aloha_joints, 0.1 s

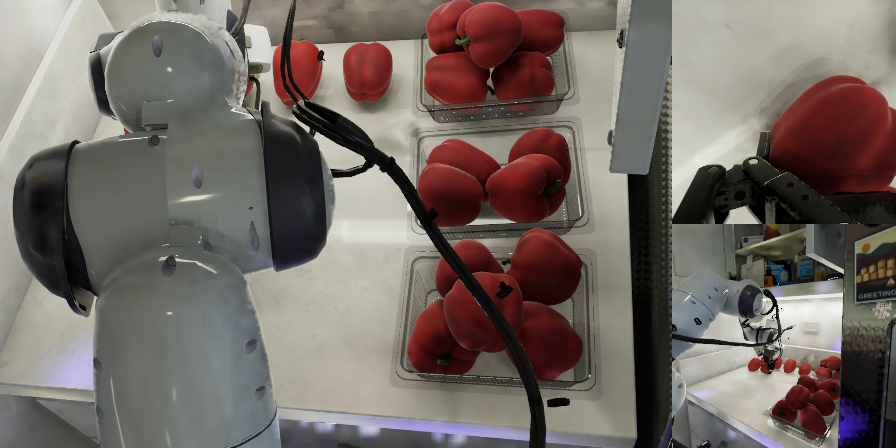R joints -4 44 18 -87 -2 140 46, 741 165 28, 15 22 -96, 60 76 26, 80. Camera -34 -200 848, 57 18 -80, 1 -98 -21
[-0.073, 0.764, 0.306, -1.520, -0.037, 2.440, 0.808, 0.91]

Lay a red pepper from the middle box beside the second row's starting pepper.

[-0.065, 0.783, 0.299, -1.514, -0.044, 2.462, 0.812, 0.50]
